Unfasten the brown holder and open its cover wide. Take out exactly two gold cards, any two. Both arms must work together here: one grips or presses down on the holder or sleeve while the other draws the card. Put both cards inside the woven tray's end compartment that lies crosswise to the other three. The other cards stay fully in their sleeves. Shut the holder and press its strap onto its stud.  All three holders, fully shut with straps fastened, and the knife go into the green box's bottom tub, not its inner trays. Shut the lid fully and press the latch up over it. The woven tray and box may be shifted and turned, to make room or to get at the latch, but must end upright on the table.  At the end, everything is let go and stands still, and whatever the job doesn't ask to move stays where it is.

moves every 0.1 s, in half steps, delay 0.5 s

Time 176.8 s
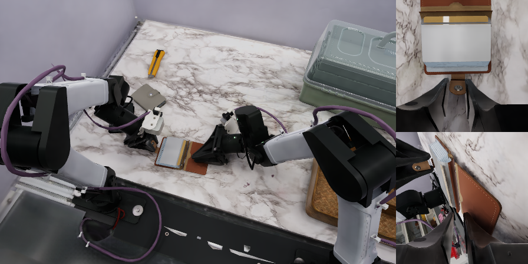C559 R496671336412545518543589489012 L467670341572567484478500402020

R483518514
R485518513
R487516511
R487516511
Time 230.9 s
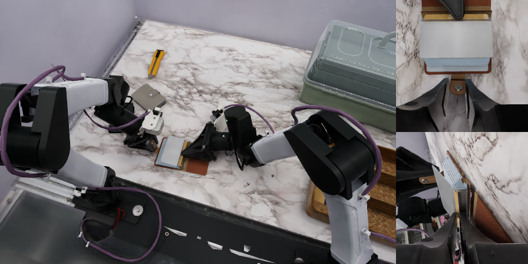C559 R488671340410538520538592493003 L467670341572567484479500402020

R509504495
R513502494
R516502491
R518502490
R522502489
R522502491
R520502491
R518502492494500496500
R518502492494500496500 L497502503
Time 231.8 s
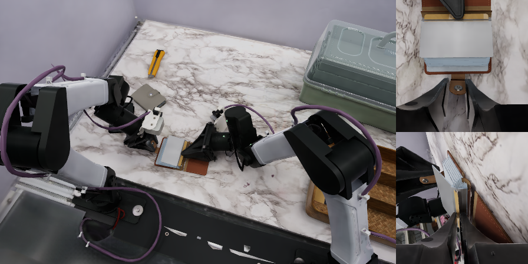C559 R488671339410538521537593494003 L467670341572567484479500402020

R518502492494500496500
R518502492494500496500
R516502491
R511498494
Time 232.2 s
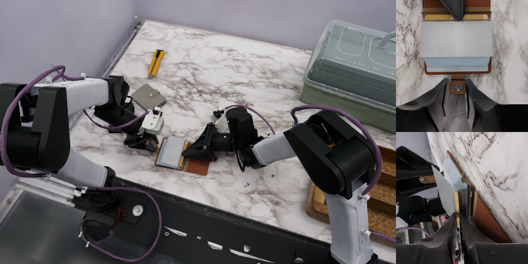C559 R489671339409537521537593494003 L467670340573566484479499402020

R499492498
R496492499
R496492499
R496492499
R494492502
R494492502
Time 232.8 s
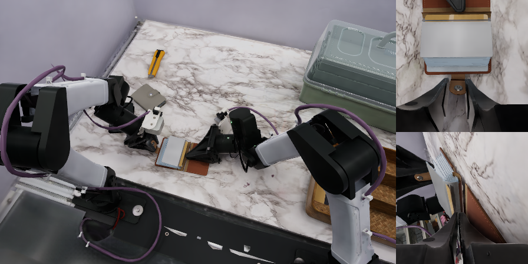C559 R491673338410539520539592492001 L467670341573566484479500402020

R494492502
R492492502503500503514
R491492505503500503510
R489492506503500503506
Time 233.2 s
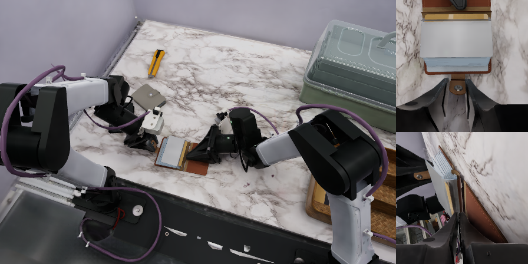C559 R491673338411540519539592491001 L467670341572567484479500402020

R488494508
R484496509
R482496510
R480498511
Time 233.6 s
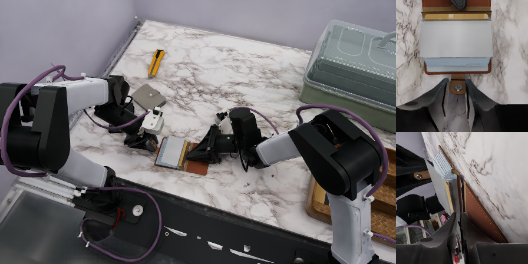C559 R491672338410540519539592490012 L467670341572567484479499402020

R480500511
R482502510
R484504509
R489506510
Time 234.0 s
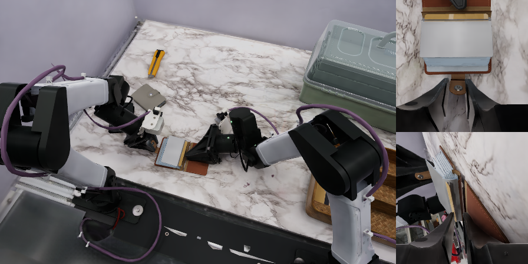C559 R491672338410540519539592490011 L467670341572567484478499402020

R489506510
R489506510
R489506512
R490508509
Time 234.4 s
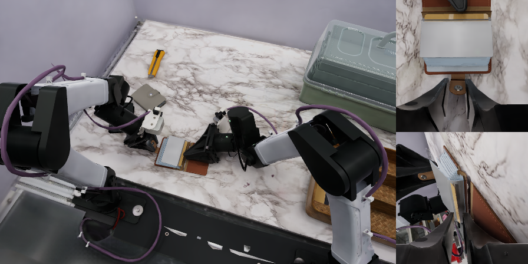C559 R490671338410539519538592490011 L467670341572567484478499402020

R494512506
R499512503
R499504503
hold
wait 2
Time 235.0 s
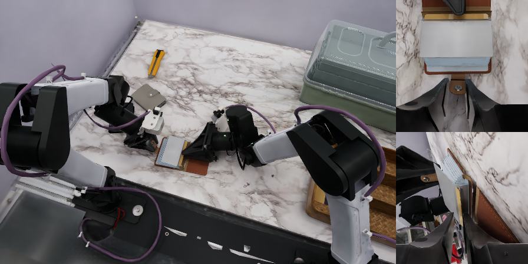C559 R489671339410539520538592491011 L467670341572567484478499402020

hold
hold
hold
R502500499500500500495
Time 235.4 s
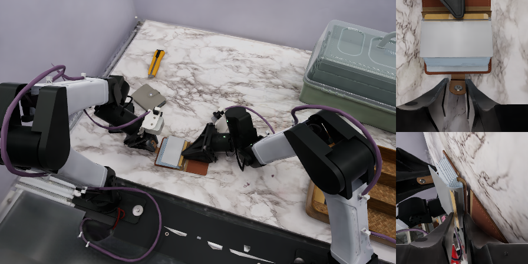C559 R488672339410539520538592491011 L467670341572567484478499402020

R500500500500500500495
R500500500500500500495
R502504499
R502504499
hold
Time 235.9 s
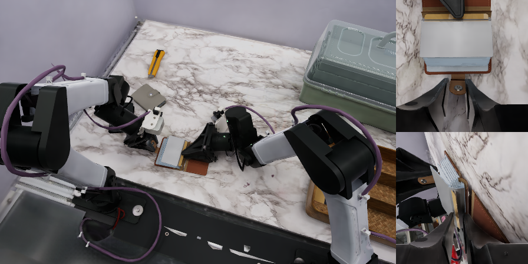C559 R488672340410539520538592491008 L467670341572567484478500402020

hold
hold
hold
hold
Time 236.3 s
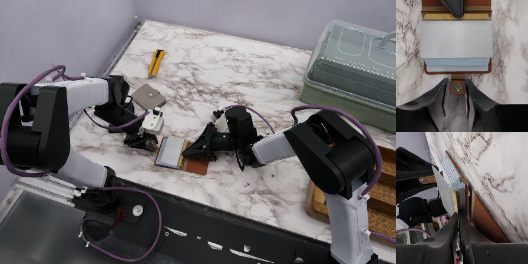C559 R488672340410538521537592492001 L467670341572567484478500402020

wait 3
R503500497
R503500497
R506498498
R508496498
R511496496
R513494494
R516494491
R520494489
R520494489
R517494488
R517494488
R517494488
R516494491
R508494493
R503494495
R499494498
R497494499
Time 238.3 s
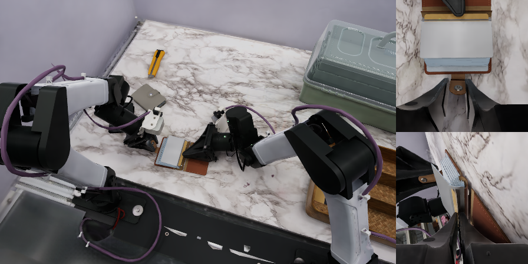C559 R490672339410538520538592492001 L467670341572567484478500402020

R497494499
R497494499
R497496499
R498496501500498500512
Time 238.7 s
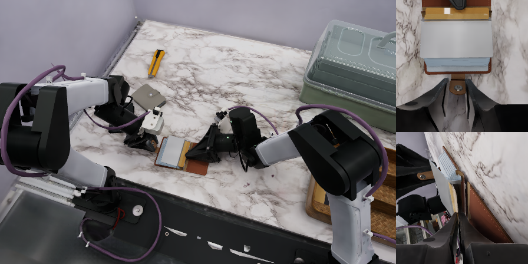C559 R491672338410539520538592492001 L467670341572567484478500402020

R498496501500498500512
R496494501503500501510
R496490506
R496490508505500503500
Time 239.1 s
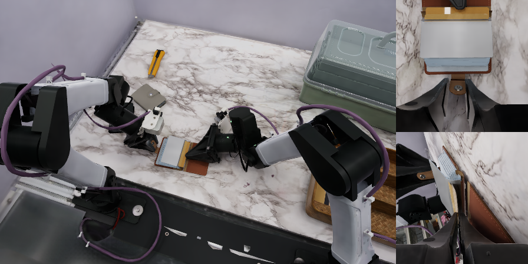C559 R491671338410539520538592491001 L467670341572567484478499402020

R496490508505500503500
R496492506
R496492506
R494494506
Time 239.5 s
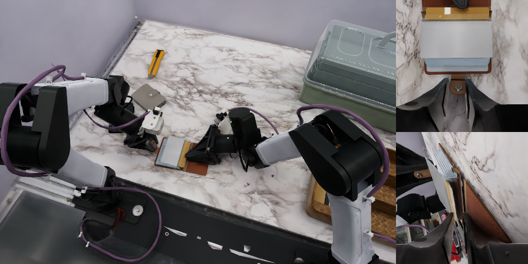C559 R491672338411541519539591490011 L467670341572567484478499402020

R490494507
R487498506
R485500507
R487500511
R490502509
R492506507
R493508504
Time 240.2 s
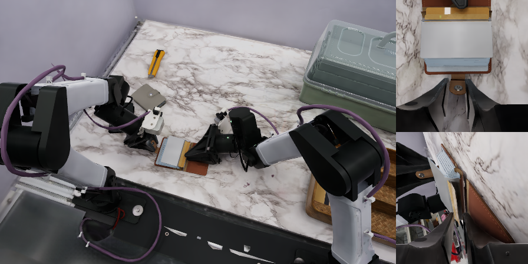C559 R491672338410540519539592491011 L467670341572567484478500402020

R493508504
R493508504
R493510504
R496512501
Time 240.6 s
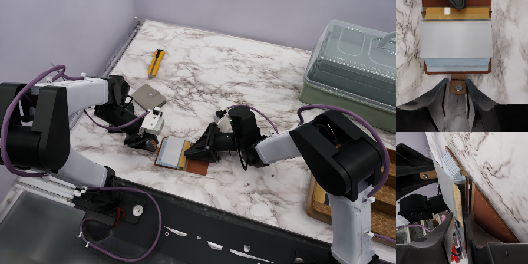C559 R490670339410539520538592492011 L467670341572567484478500402020

R497514499
R499514498
R502512499
R502508499
R502504499
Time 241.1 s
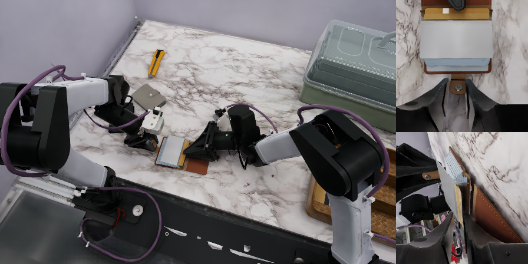C559 R490670339410538520537593493012 L467670341573567484478500402020

hold
hold
hold
R502502499500500500495
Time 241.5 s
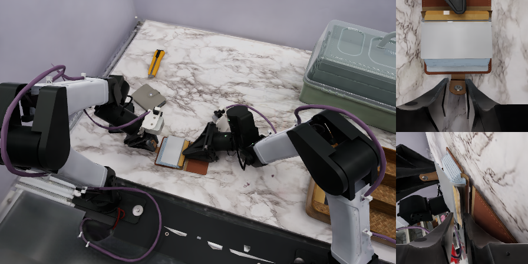C559 R489671339410539520538592492012 L467670341573567484478500402020

R502502499500500500495
R502502499500500500495
R502502499500500500496
hold
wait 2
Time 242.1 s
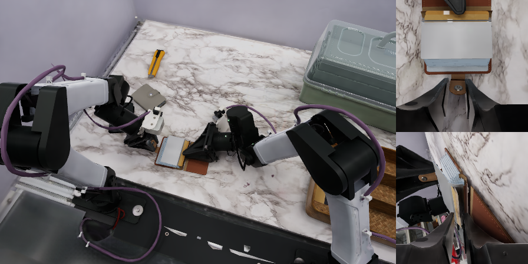C559 R489671339410539520538592492004 L467670341573567484478500402020

hold
R501500497500500500507
hold
hold
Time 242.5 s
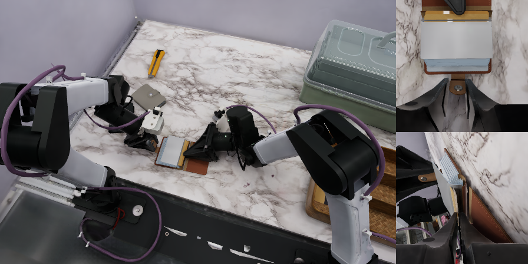C559 R489671339410539520538592492001 L467670341573567484478500402020

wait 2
R511498496
R519494494
R529494493
R534490489
R542490488
R546488487
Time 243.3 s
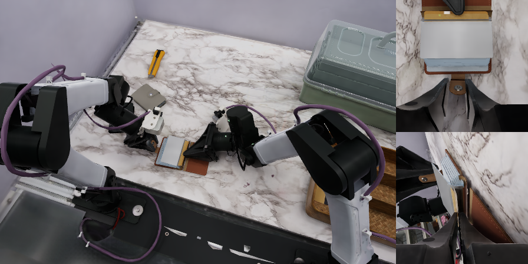C559 R489671339410539520538592492001 L467670341572567484478500402020

R548484485
R548480485
R551464483
R553448483
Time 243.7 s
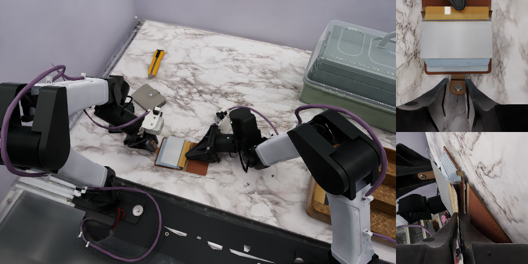C559 R492672338410538521537592492001 L467670341572567484478499402020

R563426480498496494500
R567408478499496492500
R577400471497498484500
R587406463491498478500
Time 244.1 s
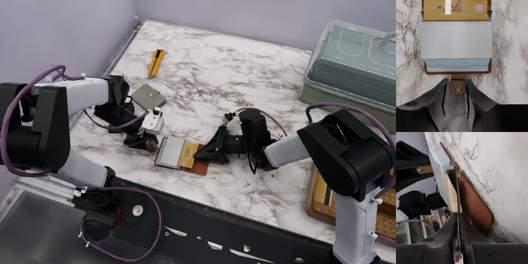C559 R499671337410539521538592491001 L467670341572567484478499402020

R596434458485498473500
R599456462481498475500
R594468465482496476500
R594474465484496478500
